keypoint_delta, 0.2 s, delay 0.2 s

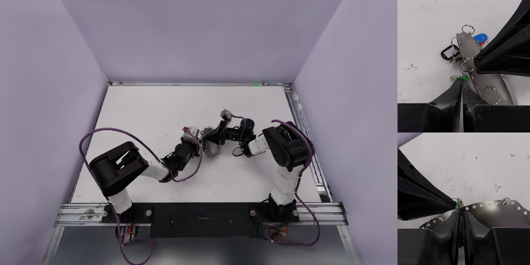R 42 764 439, -97 8 23, 24 38 89, 2. L 4 773 422, 45 22 87, 89 -16 -42, 3. Camera 854, 0 86 52, 100 0 0

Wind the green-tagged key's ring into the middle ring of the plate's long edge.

R500498503500501497497502488 L502516497494473508502472504
